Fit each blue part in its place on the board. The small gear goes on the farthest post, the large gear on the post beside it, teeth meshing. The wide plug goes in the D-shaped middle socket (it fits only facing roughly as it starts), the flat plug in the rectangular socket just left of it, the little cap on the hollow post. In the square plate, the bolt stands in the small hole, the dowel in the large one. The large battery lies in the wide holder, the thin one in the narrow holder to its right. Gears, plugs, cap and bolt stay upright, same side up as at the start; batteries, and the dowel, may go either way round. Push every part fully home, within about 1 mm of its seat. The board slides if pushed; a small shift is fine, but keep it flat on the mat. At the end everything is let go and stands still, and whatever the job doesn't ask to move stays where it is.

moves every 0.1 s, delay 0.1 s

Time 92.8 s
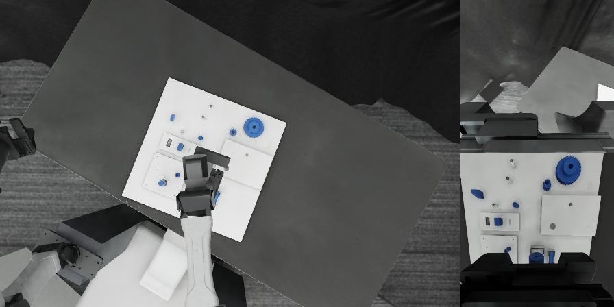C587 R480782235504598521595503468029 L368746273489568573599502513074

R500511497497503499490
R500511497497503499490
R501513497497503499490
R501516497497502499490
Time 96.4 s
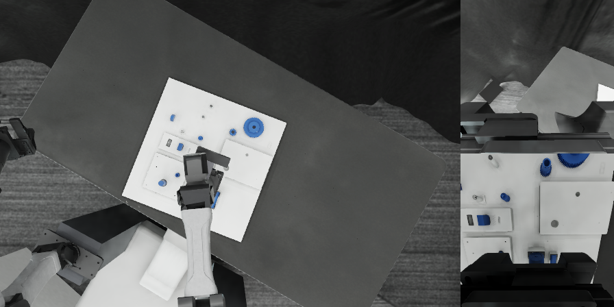C587 R480790233505599514594500465029 L368746273489568573599502513074

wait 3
R501500502501500499490
R502500504502500499490
R502502505
R502504505
R501506505501500499490
R501509505
R501511505500501499490
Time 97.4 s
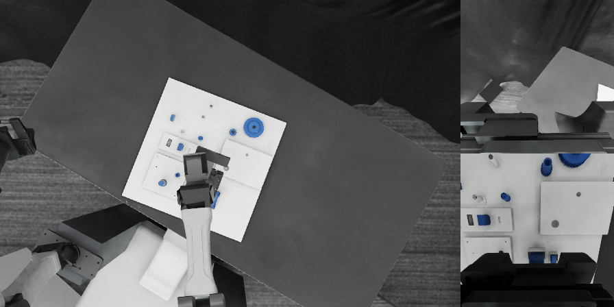C587 R480791233505599514594500465029 L368746273489568573599502513074

R501509505
R501505505
R501505505
R501505505
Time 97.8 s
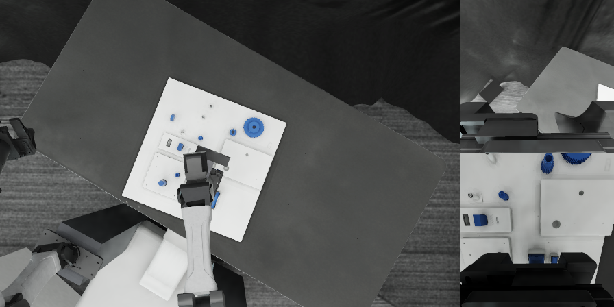C587 R480792234505599513594500465029 L368746273489568573599502513074

R501505505
R501505505
R501505505
R501505504
R501504504
R501502502
R501502502
R501500503502500499514
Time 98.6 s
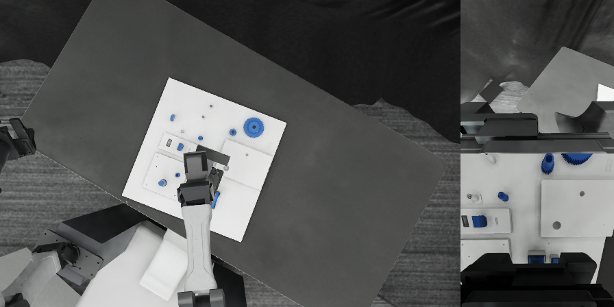C587 R480793234505599513594499465029 L368746273489568573599502513074

R501499503502500499514
R500499503502500500512
R496499505503500502500
R496488509507500502500
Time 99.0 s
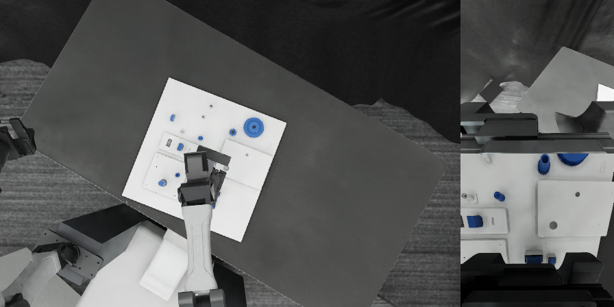C587 R481793233508599512594497465042 L368746273489568573599502513074

R495477512510500502500
R495466513513500503500
R495455514516500503500
R507452518518499501500
R519454523519497498500
R523464523517497497500
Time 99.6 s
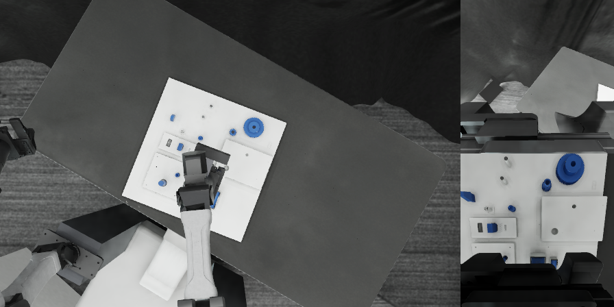C587 R481786240507596526594503466042 L368746273489568573599502513074

R527474522515496496500
R529478521514496495500
R529479521515495494500
R528481520515495494500
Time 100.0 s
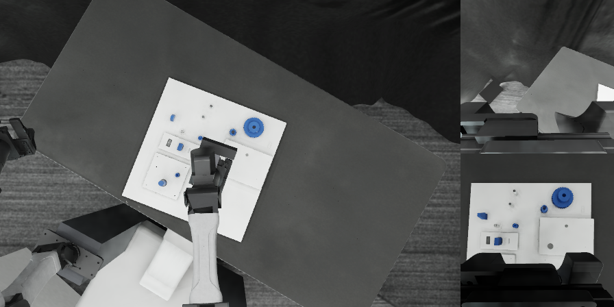C587 R487784247508593537595504469042 L368746273489568573599502513074

R528482519514495494500
R528479520515495494500
R529477522516495494500
R528479522515494494500
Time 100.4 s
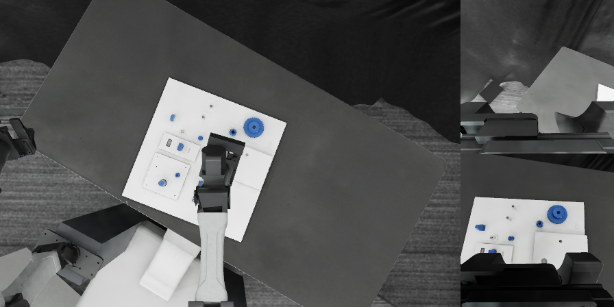C587 R494785254510587548596504473042 L368746273489568573599502513074

R527479521515494494500
R526479522515494495500
R525483520515494495500
R525484520514493496500
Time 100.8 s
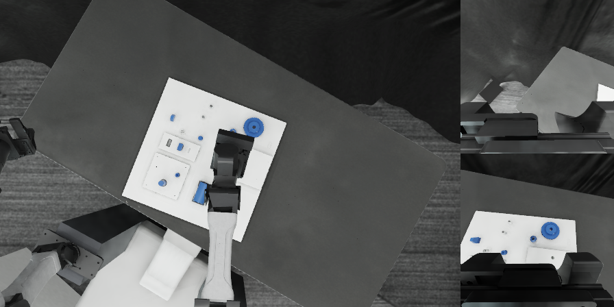C587 R502784262513579559597502477042 L368746273489568573599502513074

R524487520514493496500
R523487521514493496500
R523492521513493496500
R522497520511493497500
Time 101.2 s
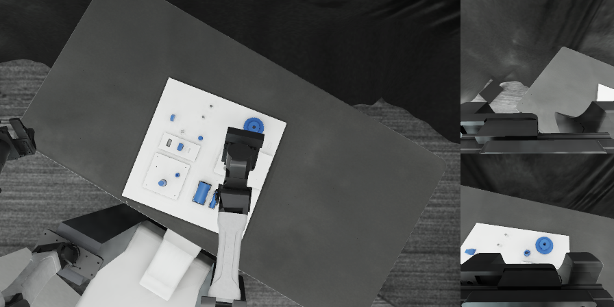C587 R510781270513569571598501481042 L368746273489568573599502513074

R519503516509493497500
R516506512507494498500
R513505509507494498500
R511504509507495498500
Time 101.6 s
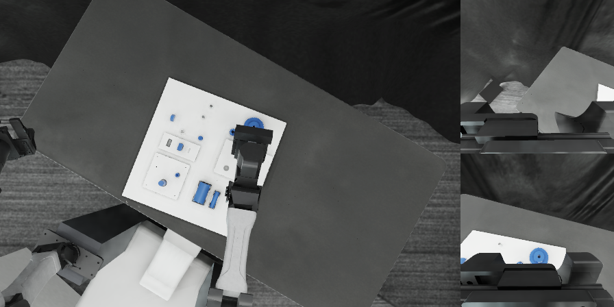C587 R516782276511561578599500485042 L368746273489568573599502513074

R507508505505496499500
R505512501502497499500
R502513497
R501513495
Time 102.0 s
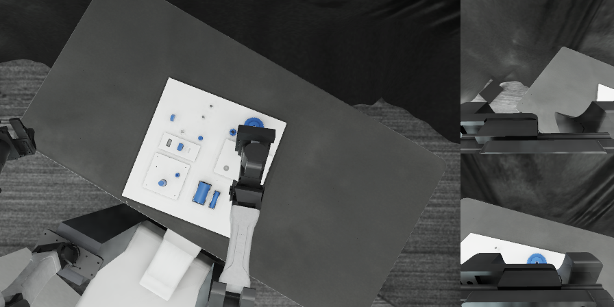C587 R518784279510556582599500488042 L368746273489568573599502513074

R502511494
R501511494
R501511494
R501512493
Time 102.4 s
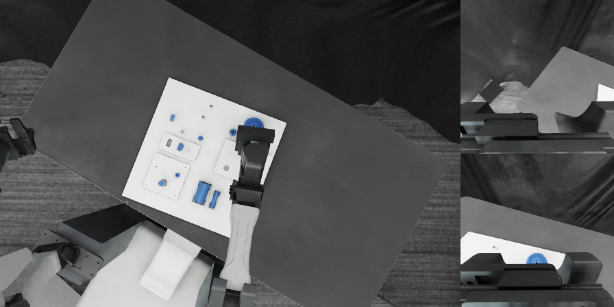C587 R518786280510556583599499488042 L368746273489568573599502513074

R502512493498498501500
R501510492497498501500
R502507493497498501500
R502505493
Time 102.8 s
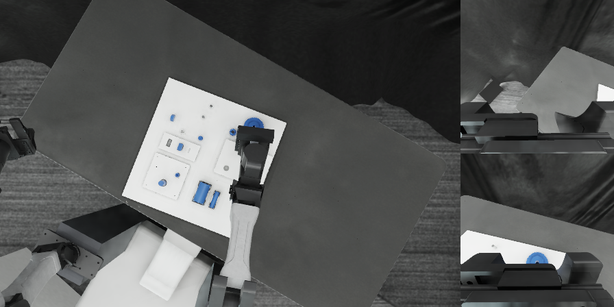C587 R517789280509556583599500489042 L368746273489568573599502513074

R503504493
R503503493
R503503493
R502503493
